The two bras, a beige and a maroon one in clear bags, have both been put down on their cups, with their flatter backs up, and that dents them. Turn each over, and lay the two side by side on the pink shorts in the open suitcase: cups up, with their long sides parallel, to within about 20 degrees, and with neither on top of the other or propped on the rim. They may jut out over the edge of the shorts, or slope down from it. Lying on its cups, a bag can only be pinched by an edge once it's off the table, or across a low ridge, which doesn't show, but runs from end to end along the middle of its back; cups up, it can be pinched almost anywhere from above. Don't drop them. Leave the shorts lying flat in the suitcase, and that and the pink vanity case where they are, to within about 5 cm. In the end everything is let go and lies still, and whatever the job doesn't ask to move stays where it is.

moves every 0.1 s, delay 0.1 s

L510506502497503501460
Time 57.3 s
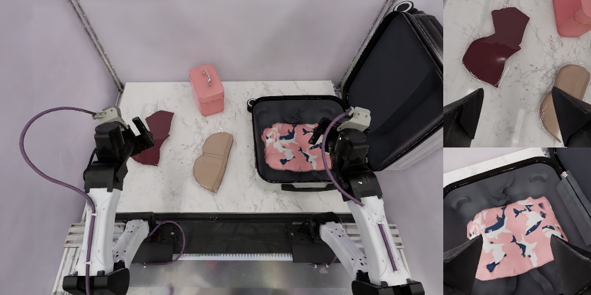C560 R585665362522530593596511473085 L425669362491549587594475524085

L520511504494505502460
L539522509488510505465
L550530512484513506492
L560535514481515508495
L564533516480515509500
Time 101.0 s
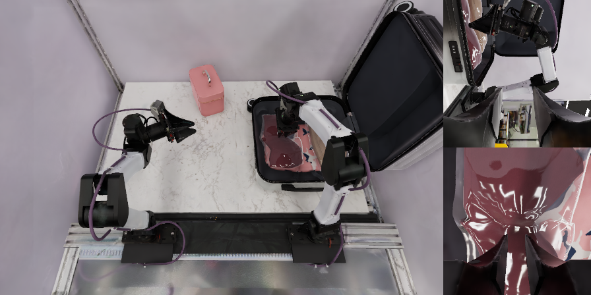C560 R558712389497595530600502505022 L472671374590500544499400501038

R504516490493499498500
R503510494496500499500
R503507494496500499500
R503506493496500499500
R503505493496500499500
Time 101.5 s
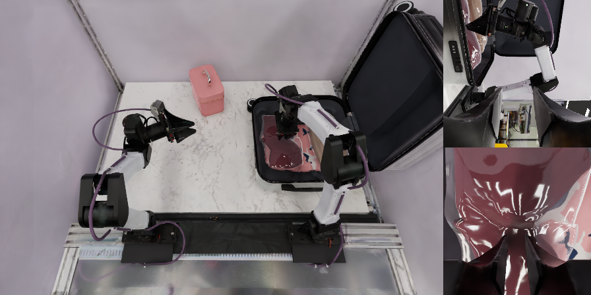C560 R558715388497596528600501505022 L472671374590500544499400501038

R503505493496500499500
R503505493496500499500
R503504493497500499500
R502504493497500499500
R502503494497500499500
R501503494
R501503495
R501502495
R501502496
R501502496
R501502496
R501502496
R501502496
R501502496
R501502496
R501502496
R501492496
R501482496
R501462495
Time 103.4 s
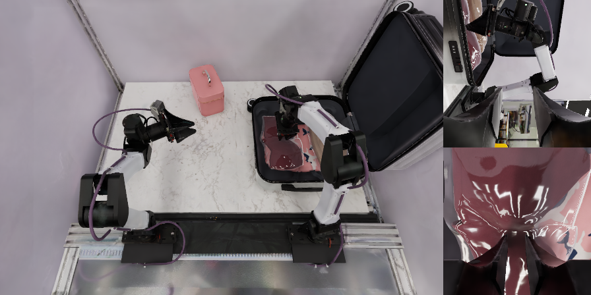C560 R559715387498597525600501505022 L472671374590500544499400501038

R500443499
R497428505504500501500
R495417511509500502500
R495427510510500503500
R495440506508500502500
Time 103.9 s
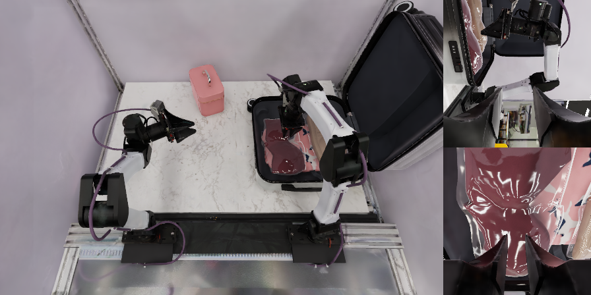C560 R560697384500598518600499506022 L472671374590500544499400501038

R495461505507501502500
R495473507507501502500
R494478510509501503500
R493478514511501504500
R491478517513501504500
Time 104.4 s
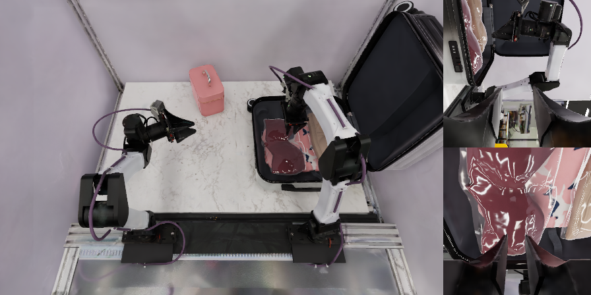C560 R561693380502599513600498506022 L472671374590500544499400501038

R491478519514501504500
R492479518513501504500
R494481516512501504500
R495486511509501503500
R496490505506501502500
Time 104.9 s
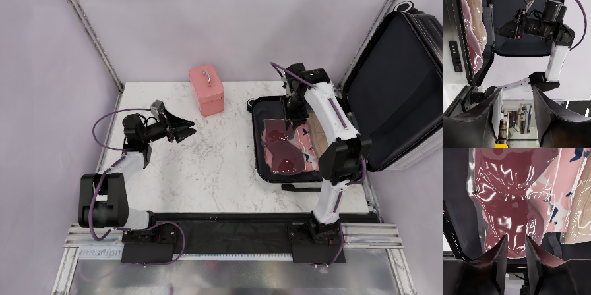C560 R560690385500598521600499505022 L472671374590500544499400501038

R498492501503500502500
R498494499
R499497499
R499500498
R499501498
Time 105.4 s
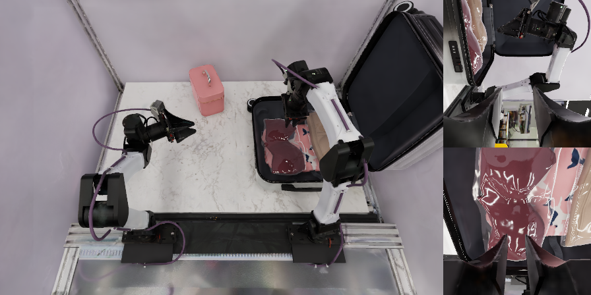C560 R560687386498597525600500505022 L472671374590500544499400501038

R499502498
R500502498
R500502498
R500502498
R501502498
R501502498
R501501498
R501502498
R501501499
R500501499
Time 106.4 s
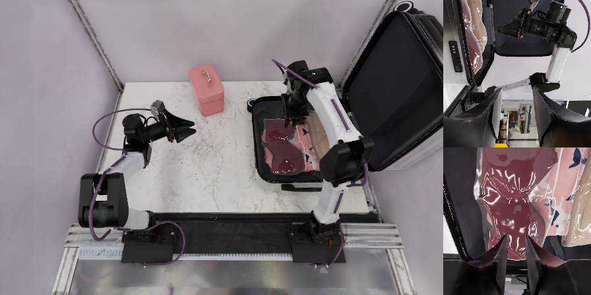C560 R560687385498597525600501505022 L472671374590500544499400501038

hold
hold
hold
hold
hold
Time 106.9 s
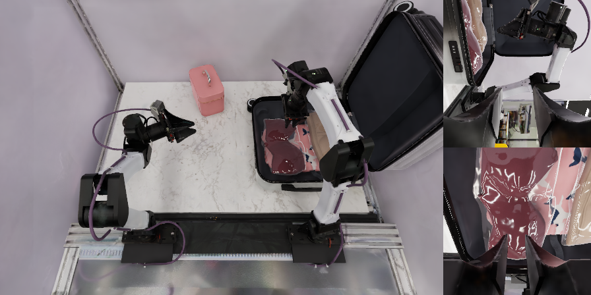C560 R560687385498597524600501505022 L472671374590500544499400501038

hold
hold
hold
hold
hold
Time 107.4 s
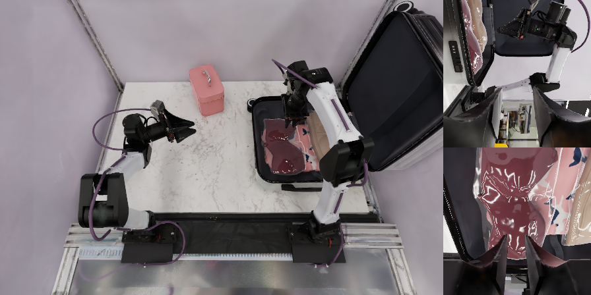C560 R560687385498597524600501505022 L472671374590500544499400501038

done
